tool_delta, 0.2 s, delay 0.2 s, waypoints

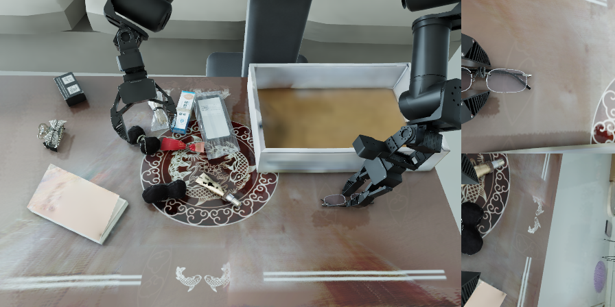R -164 684 463, 24 60 -76, -96 1 -29, 94. L 342 841 401, -43 88 -21, -9 19 98, 29. Camera 864, 3 84 54, 100 -3 0

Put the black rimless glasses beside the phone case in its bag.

L513495478500499500495
